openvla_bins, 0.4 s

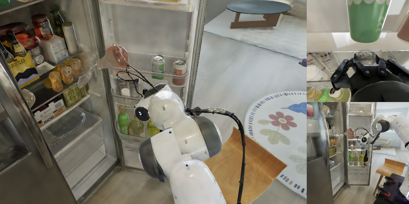R 37 -72 1247, 24 -36 90, 97 17 -19, 67. Camera 1781, 0 -74 -67

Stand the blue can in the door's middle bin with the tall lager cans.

128 128 127 128 128 128 79
